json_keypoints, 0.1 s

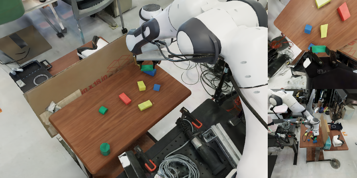R 656 -173 60, 0 1 -100, 60 80 1, 60. Camera 52 404 972, 47 -38 -79, -63 -77 0
{"arm": {"points": [655.0, -174.2, 180.1, 631.7, -204.7, 59.6, 679.5, -140.8, 60.6]}}

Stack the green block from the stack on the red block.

{"arm": {"points": [636.8, -136.4, 196.8, 621.6, -149.4, 76.8, 651.4, -122.7, 76.8]}}
